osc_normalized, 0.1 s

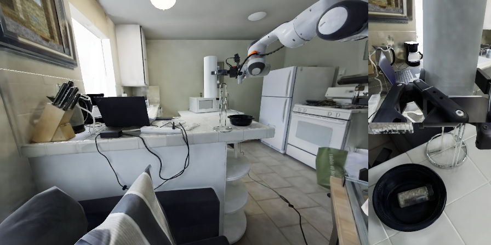R 792 -241 358, 94 35 0, 35 -94 0, 77. Camera 228 683 251, 66 -71 -22, -74 -67 -4

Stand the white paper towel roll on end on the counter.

[0.026, -0.022, -0.093, -0.004, 0.011, 0.006, 0.14]
